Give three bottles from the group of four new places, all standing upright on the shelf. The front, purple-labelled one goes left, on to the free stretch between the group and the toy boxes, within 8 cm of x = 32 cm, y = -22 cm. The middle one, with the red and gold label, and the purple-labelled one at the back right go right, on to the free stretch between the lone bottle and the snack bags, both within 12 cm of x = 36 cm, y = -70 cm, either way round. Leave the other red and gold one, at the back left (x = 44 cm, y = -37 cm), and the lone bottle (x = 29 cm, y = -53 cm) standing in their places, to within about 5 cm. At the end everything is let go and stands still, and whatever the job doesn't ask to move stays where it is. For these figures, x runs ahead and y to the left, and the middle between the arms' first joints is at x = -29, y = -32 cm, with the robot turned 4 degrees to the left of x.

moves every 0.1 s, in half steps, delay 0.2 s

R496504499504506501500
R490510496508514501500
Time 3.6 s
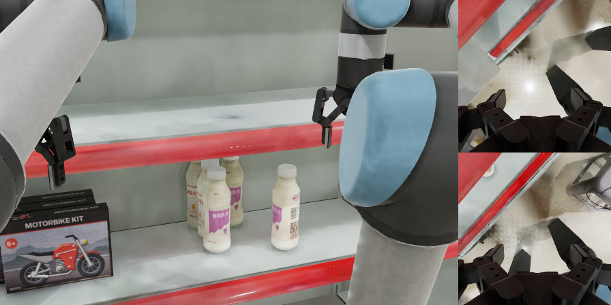C518 R550575482499600496592500460085 L426573437501600499593499464085

R477524492515530507500
R466534486521544510500
R450548485531564520500
R440556484536578525500
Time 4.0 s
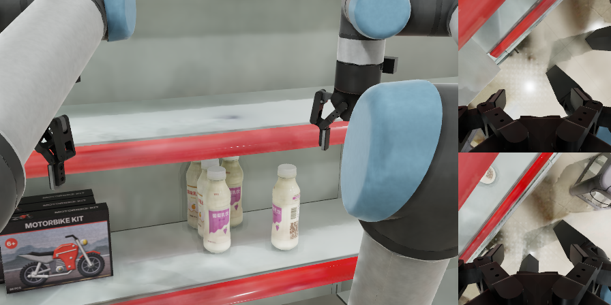C518 R547578482496600503586505449085 L426573437501600499593499464085

R425564489542592540500
R416566492544598548500
R412564503544598562500
R411560511543594568500
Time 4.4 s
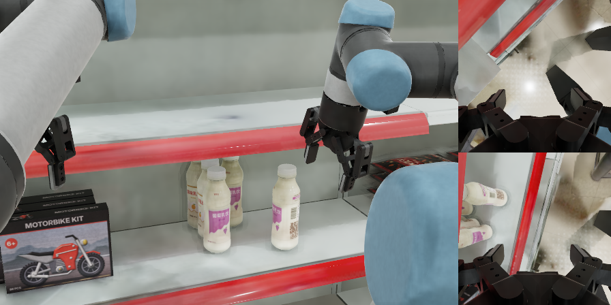C518 R534589480486592537538539416085 L426573437501600499593499464085

R412552525539584580500
R417546532537574579500
R447532523523546557500
R452528530517538554500
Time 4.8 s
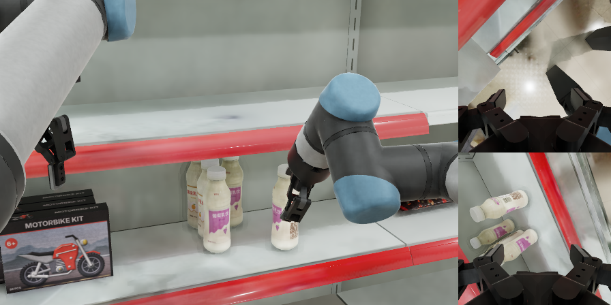C518 R520597484478572566476562425085 L426573437501600499593499464085

R470518523512522537500
R455528535517532552500
R472516524514522537500
R458522545517526556500
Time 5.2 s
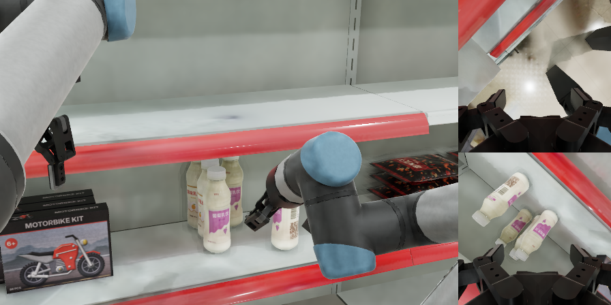C518 R511600489474553580439556443085 L426573437501600499593499464085

R474512534514514539500
R458520556520520560500
R458510568524518563500
R450514589526518575500
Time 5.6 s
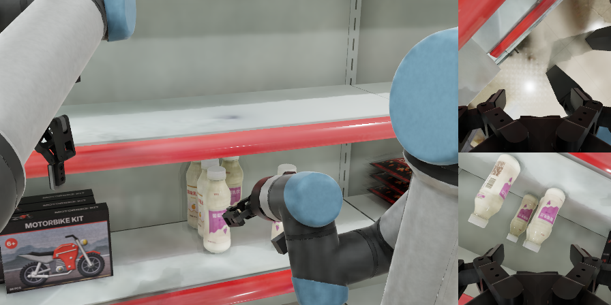C518 R505602497472536589418539459085 L426573437501600499593499464085

R464506581520510558500
R474502569519504544500
R484500546512502524500
R491504531509500516500
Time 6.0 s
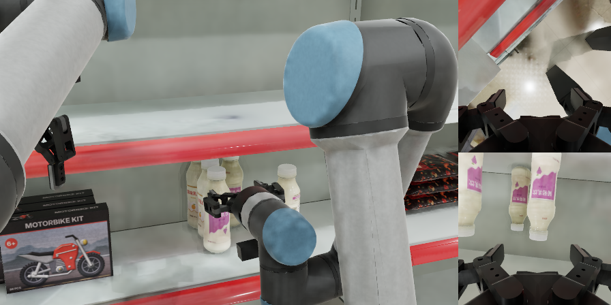C518 R497603511471510595405508471085 L426573437501600499593499464085

R496502513503500507500
R499504506
hold
hold
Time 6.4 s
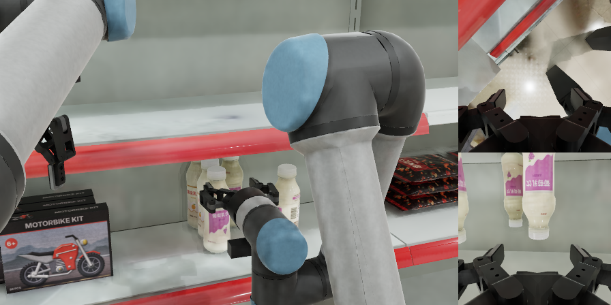C518 R496603517471501596404500471085 L426573437501600499593499464085

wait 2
R496504513498500500494
R489506527498500500494
R478510559500500500482
R470512580500500500487
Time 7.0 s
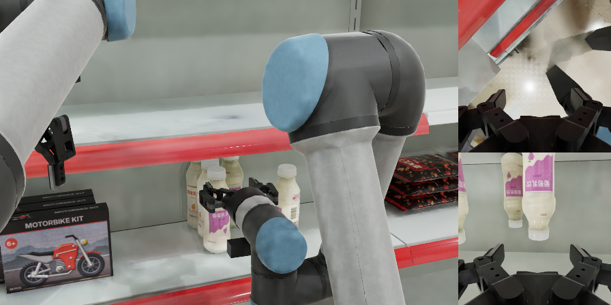C518 R495603518471502596404500471082 L426573437501600499593499464085

R471510586500500498488
R477506575
R485504552500500500493
R490502537500500500493
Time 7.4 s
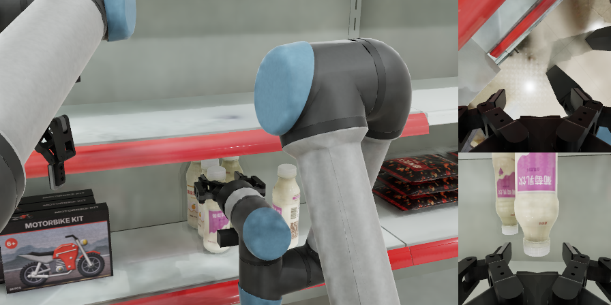C518 R490604531471502596404500471066 L426573437501600499593499464085

R495502517500500500460
R498502510500500500460
R502502502498500500460
R502502502500500500460
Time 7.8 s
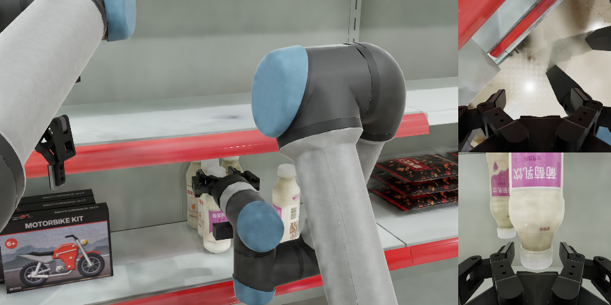C518 R488604537471501596404500471053 L426573437501600499593499464085

R502498502500502500463
R500492502500502500463
R500484500498500500463
R500474500
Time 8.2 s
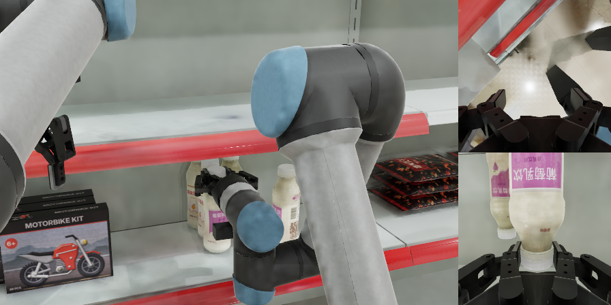C518 R488605537471501596404500471037 L426573437501600499593499464085

R500478500
R500486500
R500494500
R500494498
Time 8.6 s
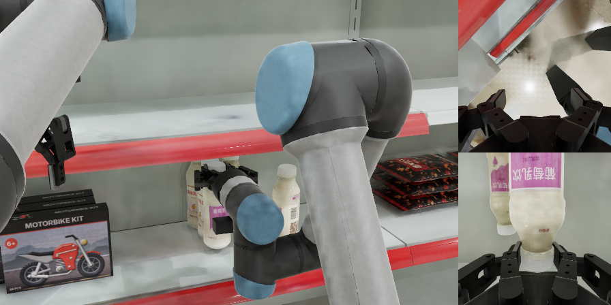C518 R488602538471503596404500471037 L426573437501600499593499464085

R500494498
R500494500
hold
hold
hold
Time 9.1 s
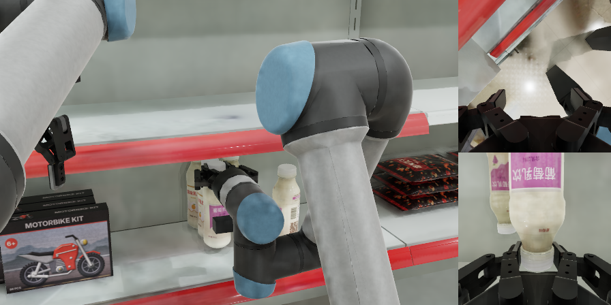C518 R488601538471502596404500471037 L426573437501600499593499464085

hold
R492500490
R485500483
R457500464500502500490
R437500451500504500490
R410502448500506500490
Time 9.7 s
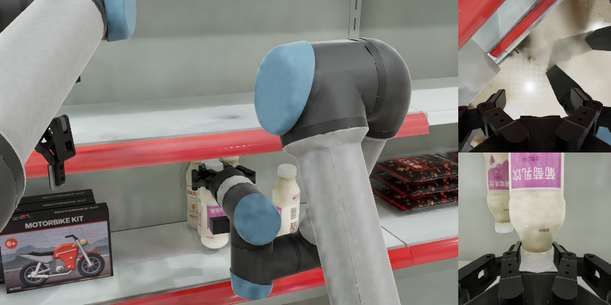C518 R486601536471502596404500471037 L426573437501600499593499464085

R396506456500508498490
R399508474500506498490
R411510487500506498490
R435514499
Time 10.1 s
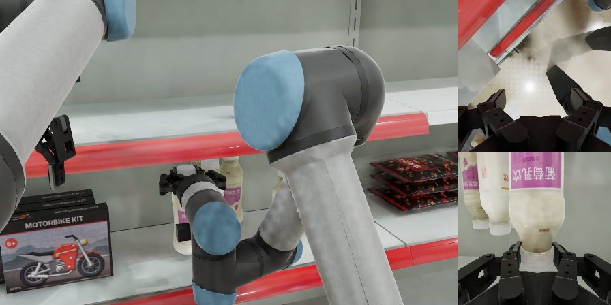C518 R470600527475501597403500475037 L426573437501600499593499464085

R449520501498504500490
R473524501
R484524499
R494520499
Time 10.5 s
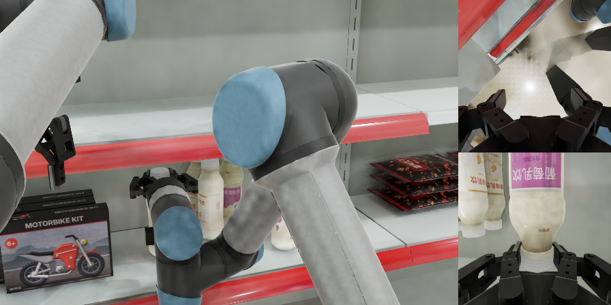C518 R459602526478501598402500478037 L426573437501600499593499464085

R496518499
R498512500
R498510500
R498508500
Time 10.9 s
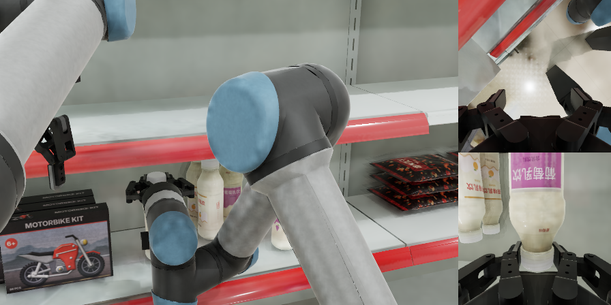C518 R458604526478501598402500478037 L426573437501600499593499464085

R498508500
R498508500
R498504500
R500504500
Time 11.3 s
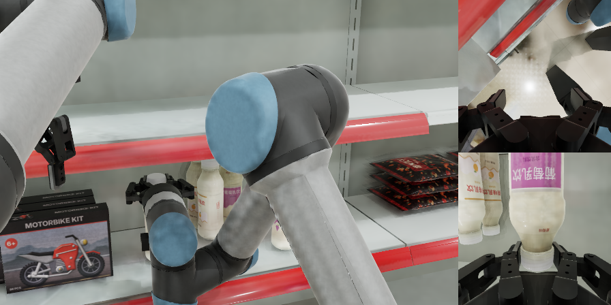C518 R458605526478502598402500478037 L426573437501600499593499464085

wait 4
R500502500500500498531
R500504500500500498531
R500502500500500500531
R500502498500500500523
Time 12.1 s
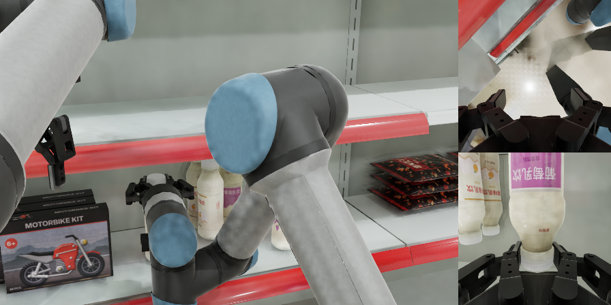C518 R458605526478501598402500478041 L426573437501600499593499464085

R505500485500500500512
R507498473
R515496446
R524494429
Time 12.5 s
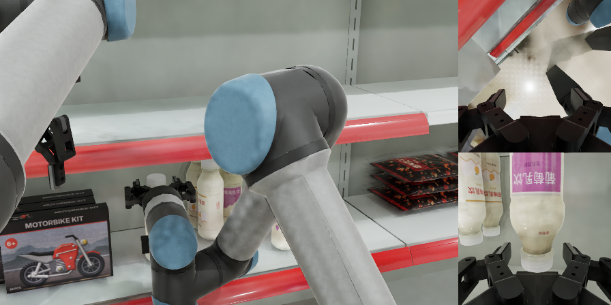C518 R458606525478502598402501478067 L426573437501600499593499464085

R545492437
R560490460
R587490501
R607490529500502502500
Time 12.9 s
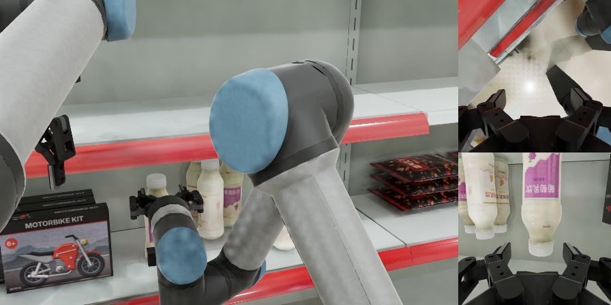C518 R464606514478502598402501478067 L426573437501600499593499464085

R609490563
R594490579
R563492584
R539492578502502500500
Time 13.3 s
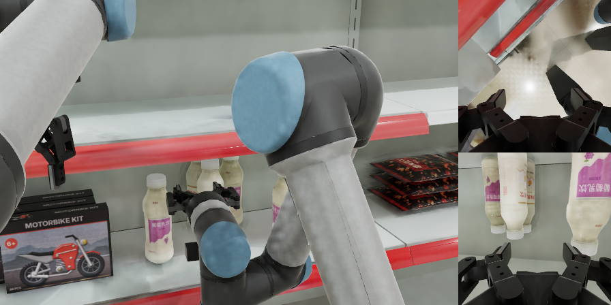C518 R481606521479503598402501479067 L426573437501600499593499464085

R517492556
R507494540
R503496517
R503496509
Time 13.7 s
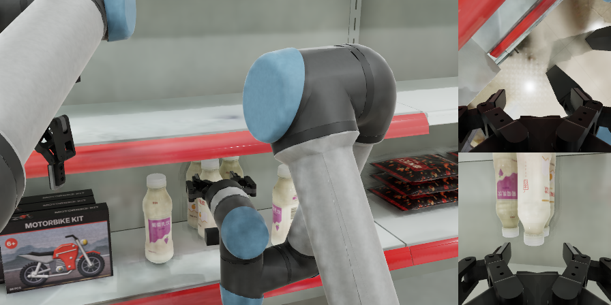C518 R488605533479502598402501479067 L426573437501600499593499464085

R502498502
R502496502
R502496500
R502496500
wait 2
R500498512
R498498526
R492498556
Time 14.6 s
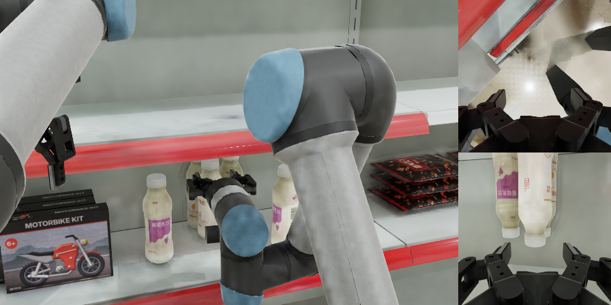C518 R488605535479502598402501479067 L426573437501600499593499464085

R489500575
R487502577
R488504567
R490504545500500500492
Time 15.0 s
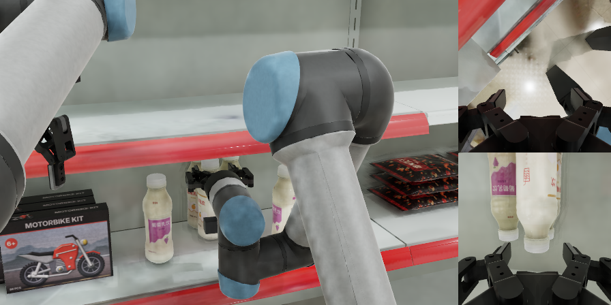C518 R487604545480502598402500480067 L426573437501600499593499464085

R495504532500500500492
R498506514500500500460
R499506508498500500460
R499506504498500500460
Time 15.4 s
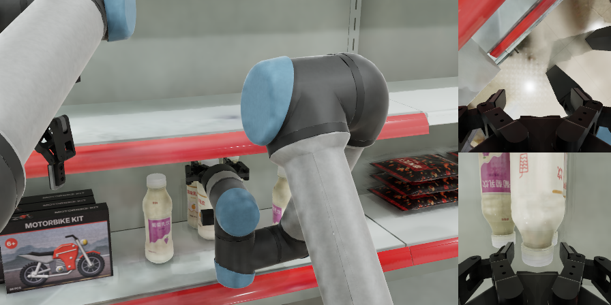C518 R485604553480501598402500480058 L426573437501600499593499464085

R499504504500500500460
R500498502500500500463
R498494500500500500463
R500484500500500500463
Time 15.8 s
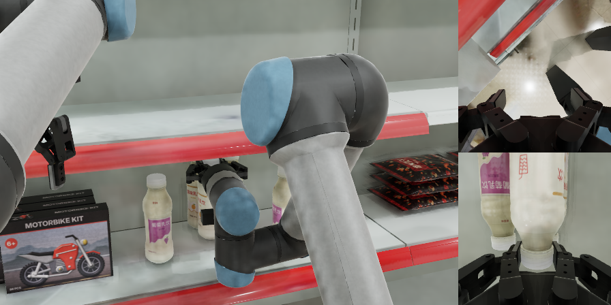C518 R485604553480501598402500480037 L426573437501600499593499464085

R500476500
R500478500
R498488500
R498494500
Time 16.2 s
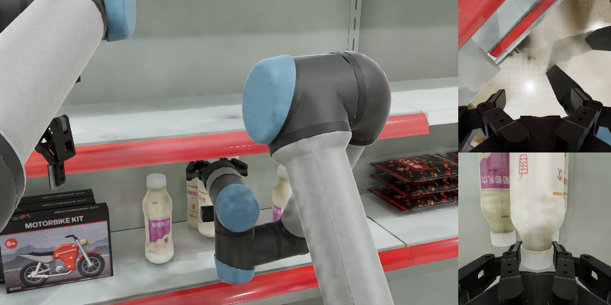C518 R485603554480502598402501480037 L426573437501600499593499464085

R498494500
R498494500
R498494500
R500496498
R500496498
hold
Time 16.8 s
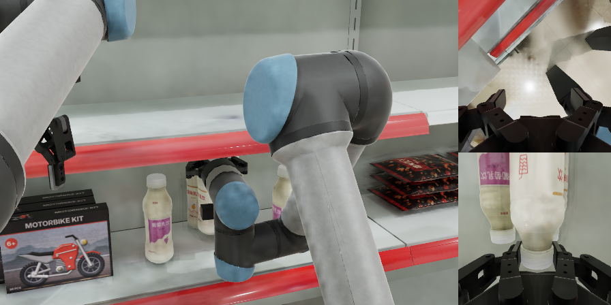C518 R485602554480502598402501480037 L426573437501600499593499464085

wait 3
R502500486
R504500474
R514500440
R523500415
R550500389500502500490
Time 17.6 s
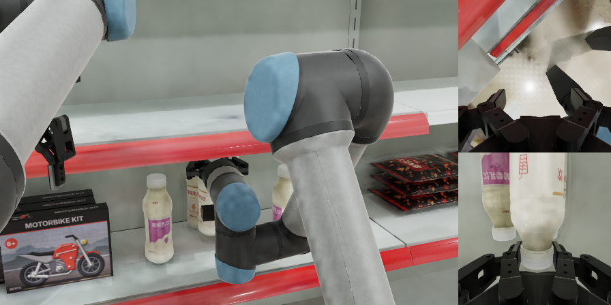C518 R486601550480501598402500480037 L426573437501600499593499464085

R569500382
R598500393500504500490
R613500410
R632500442
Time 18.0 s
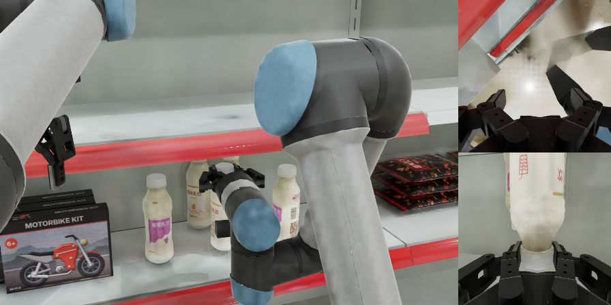C518 R495601531480501598402500480037 L426573437501600499593499464085

R639500459500502500490
R646500487
R648500501
R642500535500504500490
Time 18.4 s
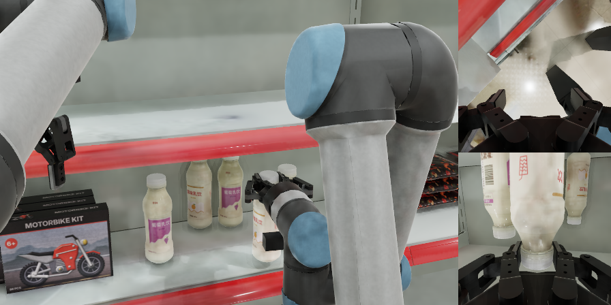C518 R519601520482501598402500482037 L426573437501600499593499464085

R632502557
R612502590
R597504608
R578504625498502500490
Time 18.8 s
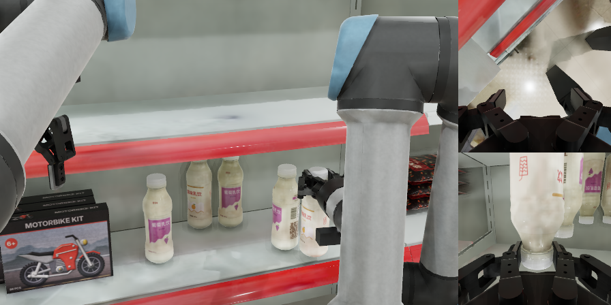C518 R544601527483501599401500483037 L426573437501600499593499464085

R571506630
R565506631498504500490
R565508627
R556510609
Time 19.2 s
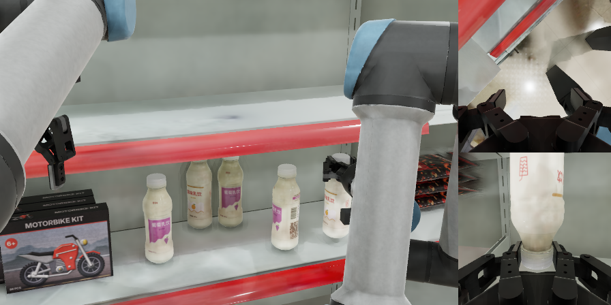C518 R558600549484501599401500484037 L426573437501600499593499464085

R548512596498502502490
R535516569
R527518553
R515522529
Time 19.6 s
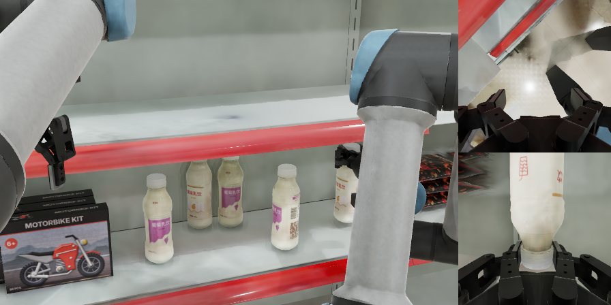C518 R568601569485501599401500485037 L426573437501600499593499464085

R509524518500502500490
R505522507
R503520505
R502512502
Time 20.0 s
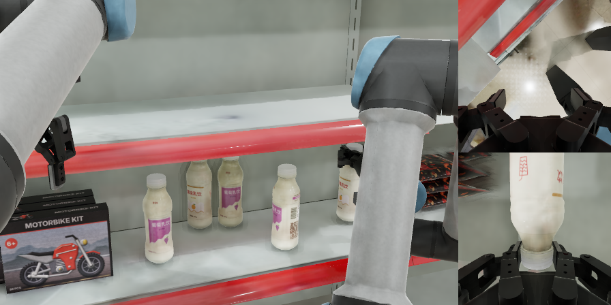C518 R570603574486501599401500486037 L426573437501600499593499464085

R502510502
R502508502
R502508500
R502508500
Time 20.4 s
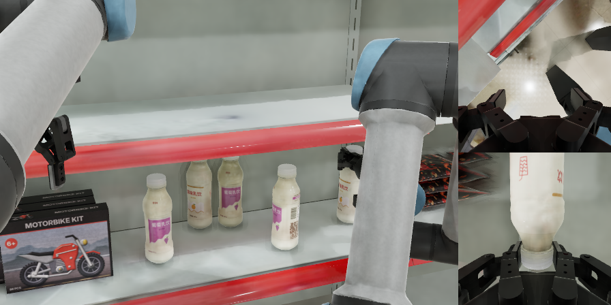C518 R570604574487501599401500487037 L426573437501600499593499464085

R502508500
R502508502
R502508500
R502506500498500500531
R502508500498500500531
R502508498498500502531
R503506496498500502523
R503502484498500500511
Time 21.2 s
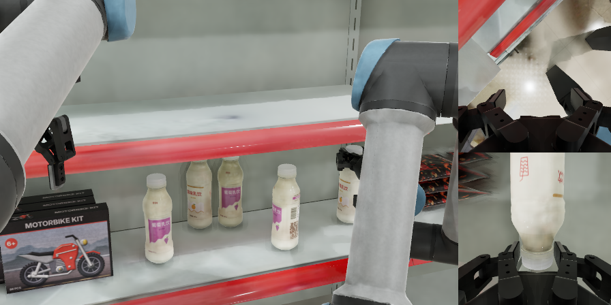C518 R570605574486501599401501486051 L426573437501600499593499464085

R504500474
R506498442
R506494418
R486492390
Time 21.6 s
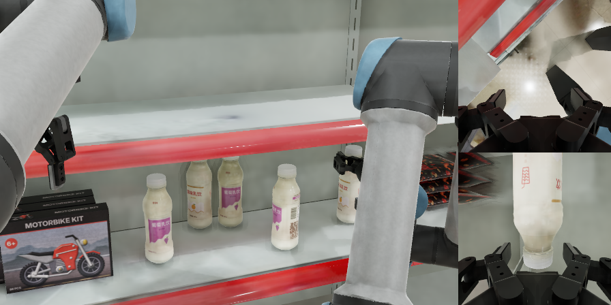C518 R571606571486502599401500486068 L426573437501600499593499464085

R466490378
R436492377
R420492385
R402494400
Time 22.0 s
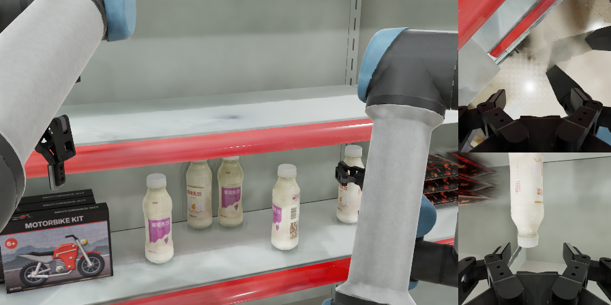C518 R567605551486502599401500486068 L426573437501600499593499464085

R394496407
R382496419
R377496424
R367496445502498500500
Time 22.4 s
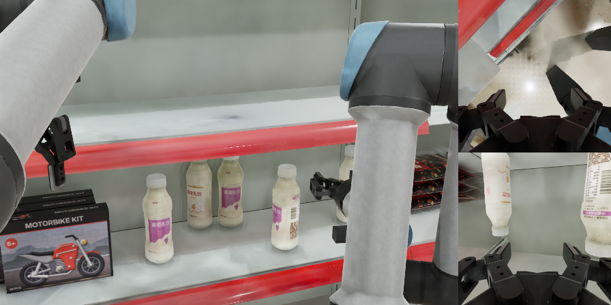C518 R550605533487502599401500487068 L426573437501600499593499464085

R365496460
R361498496502498500495
R363498519500498500495
R379500554500498500493
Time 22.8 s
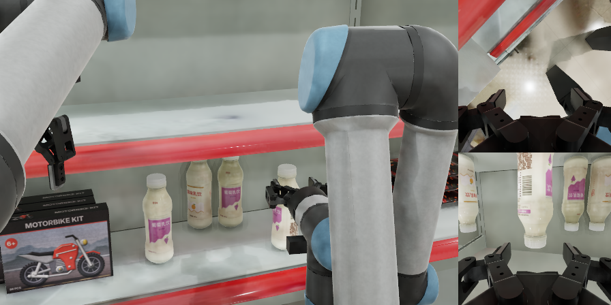C518 R526605524486502599401500486067 L426573437501600499593499464085

R396500571
R427500593
R446500600
R474500591
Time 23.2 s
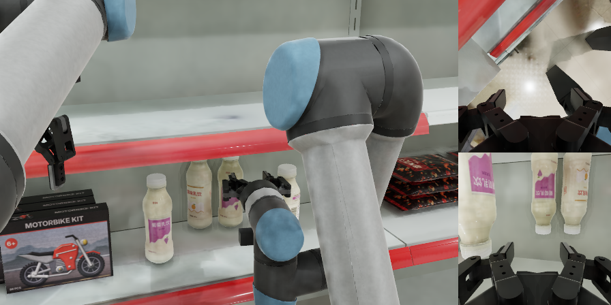C518 R504605534485502599401501485060 L426573437501600499593499464085

R486502579
R497502552
R498502536
R502502514
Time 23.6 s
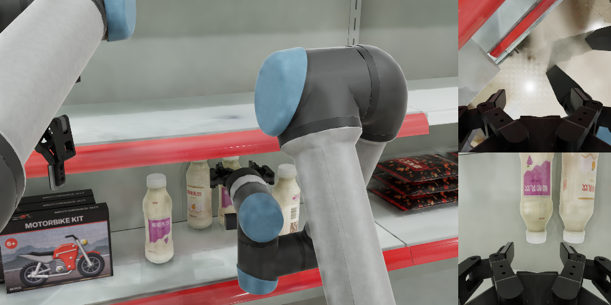C518 R499605550485502599401501485060 L426573437501600499593499464085

R501502506
hold
hold
hold
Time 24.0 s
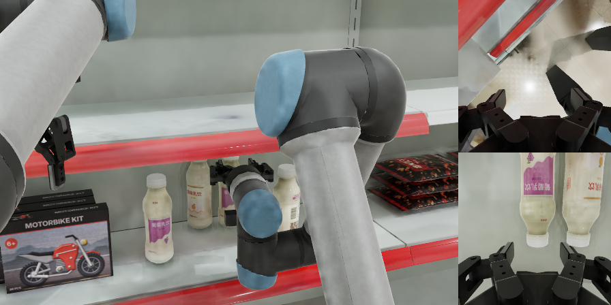C518 R499605553485502599401500485060 L426573437501600499593499464085

R498500514
R496500526
R492500545500500500495
R490500559500500500495
R491500563500500500495
R492500559
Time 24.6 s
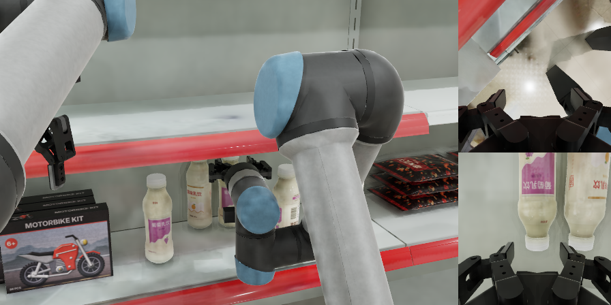C518 R498605558485502599401500485057 L426573437501600499593499464085

R495502542
R495502530
R500502512500500500460
R501500506500500500460
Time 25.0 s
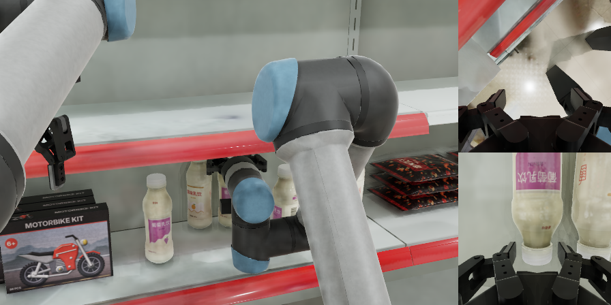C518 R497605568485502599401500485055 L426573437501600499593499464085

R502500502500500500460
R499500504500500500462
R500494502500500500463
R500490502500500500463
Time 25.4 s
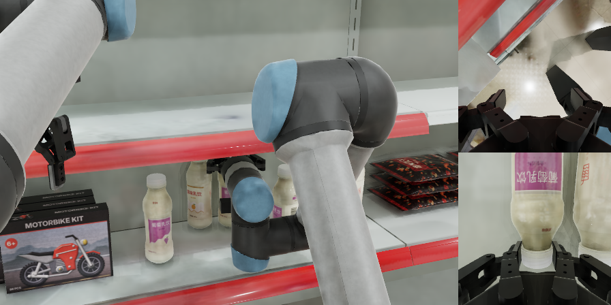C518 R496605569485502599401500485037 L426573437501600499593499464085

R500482500500500500463
R500474500
R500476500
R500482500
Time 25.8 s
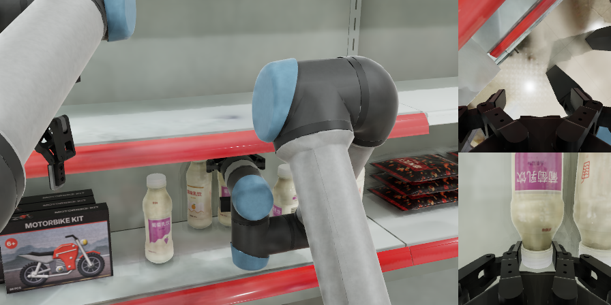C518 R496604569485502599401501485037 L426573437501600499593499464085

R500488500
R500490498
R502490498
R500490498
R500492500
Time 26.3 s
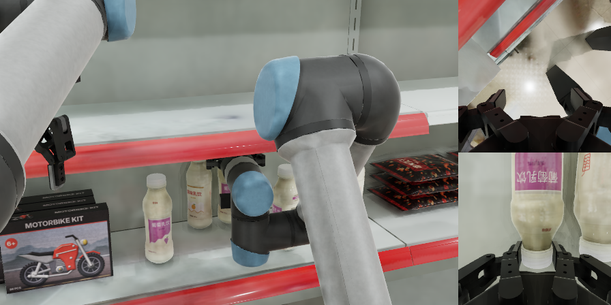C518 R496602569485502599401501485037 L426573437501600499593499464085

R500494500
hold
hold
hold
